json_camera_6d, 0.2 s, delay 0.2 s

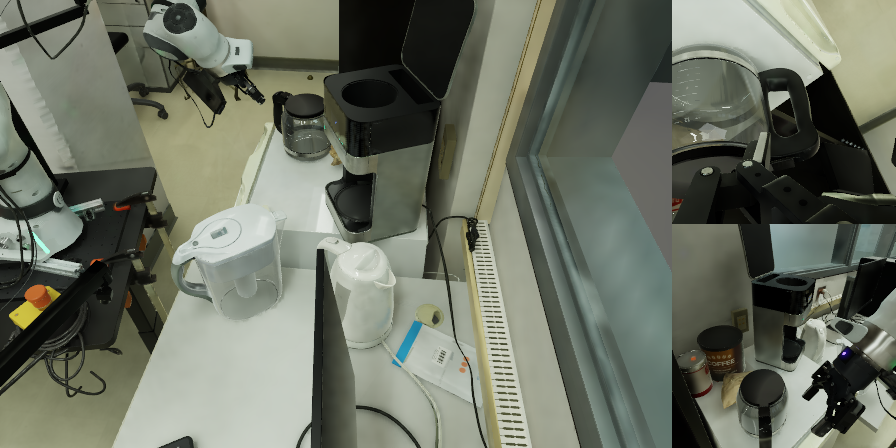R -233 -365 1271, 26 18 95, -68 -66 32, 88. Camera 967, 0 -70 -71
{"arm": {"position": [-0.233, -0.365, 1.271], "rotation": [-0.682, 0.730, 0.046, -0.683, -0.658, 0.317], "gripper": 0.088}}

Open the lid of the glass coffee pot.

{"arm": {"position": [-0.226, -0.376, 1.241], "rotation": [-0.782, 0.623, 0.013, -0.566, -0.719, 0.403], "gripper": 0.088}}
